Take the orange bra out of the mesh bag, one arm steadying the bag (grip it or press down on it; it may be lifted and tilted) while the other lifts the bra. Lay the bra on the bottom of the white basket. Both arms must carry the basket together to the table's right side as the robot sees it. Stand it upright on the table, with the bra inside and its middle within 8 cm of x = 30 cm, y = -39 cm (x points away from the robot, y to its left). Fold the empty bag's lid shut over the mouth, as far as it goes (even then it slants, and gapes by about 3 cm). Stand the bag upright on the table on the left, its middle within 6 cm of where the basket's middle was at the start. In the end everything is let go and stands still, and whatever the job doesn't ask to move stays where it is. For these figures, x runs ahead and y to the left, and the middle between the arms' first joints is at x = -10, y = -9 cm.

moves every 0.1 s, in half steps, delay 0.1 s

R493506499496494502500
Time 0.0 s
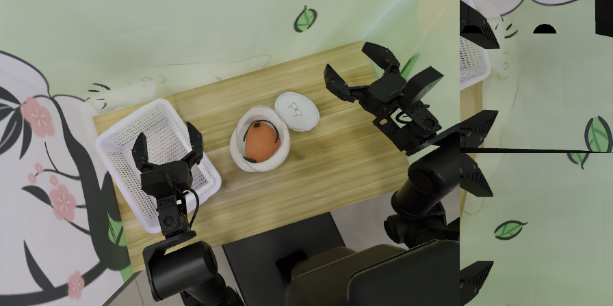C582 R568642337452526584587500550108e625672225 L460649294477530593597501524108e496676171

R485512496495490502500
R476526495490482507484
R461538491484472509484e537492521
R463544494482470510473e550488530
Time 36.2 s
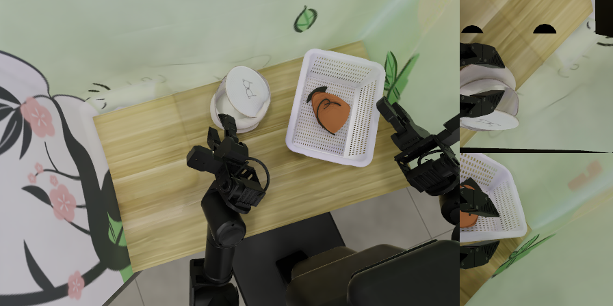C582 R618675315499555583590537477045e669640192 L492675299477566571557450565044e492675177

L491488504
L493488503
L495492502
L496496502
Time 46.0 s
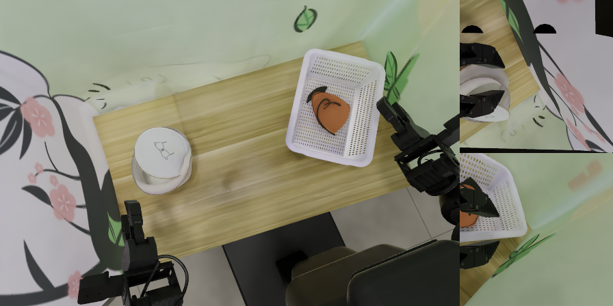C582 R618675315499555583590537477045e669640192 L435661239455565561533449579044e487639116

done
